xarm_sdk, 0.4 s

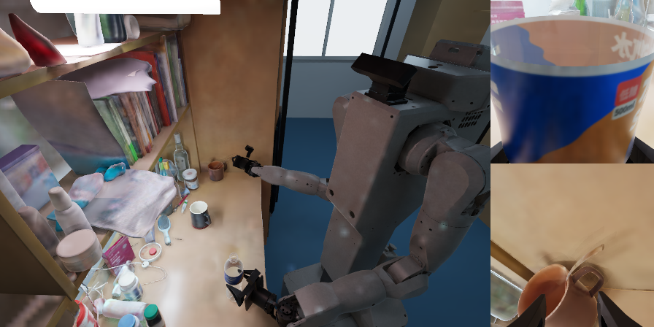R 360 -632 168, 23 -94 -24, -83 -6 -55, 36. L 558 40 115, 58 -81 -8, -81 -58 0, 63. Base. Camera 668 501 943, -25 -79 -56, -95 31 0
right.set_servo_cartesian([359.8, -631.7, 168.4, -113.6, -52.9, -147.0])
right.set_gripper_position(336)
left.set_servo_cartesian([558.5, 39.7, 115.1, -178.6, -85.2, -56.0])
left.set_gripper_position(596)
base.move(0.0, 0.0, 0.0)

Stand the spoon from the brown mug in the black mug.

right.set_servo_cartesian([359.7, -656.3, 157.3, -106.6, -40.9, -161.2])
right.set_gripper_position(338)
left.set_servo_cartesian([558.5, 39.7, 115.4, -179.4, -85.2, -55.0])
left.set_gripper_position(207)
